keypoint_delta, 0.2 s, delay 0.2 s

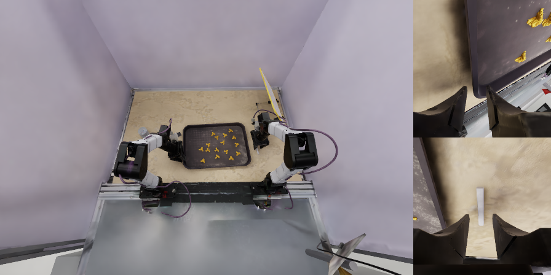R 319 937 414, -2 99 13, 99 0 15, 36. L -143 935 332, 53 85 0, 84 -53 7, 30. Camera 962, 0 89 45, 100 0 0

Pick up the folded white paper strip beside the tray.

R500515499502501495502500495 L502503501494504505501499507
